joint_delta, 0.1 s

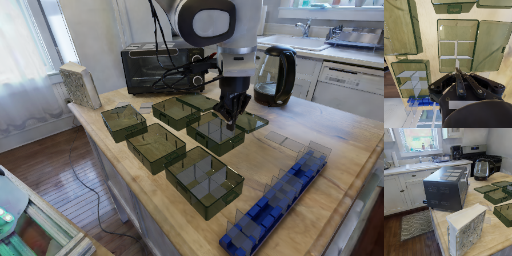R joints -25 24 -16 -113 10 136 63, 471 -396 78, 1 -1 -100, 94 -33 1, 2. Camera 9 -560 384, 71 45 -54, 52 -85 -4

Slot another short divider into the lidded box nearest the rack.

R500503500500502503498499
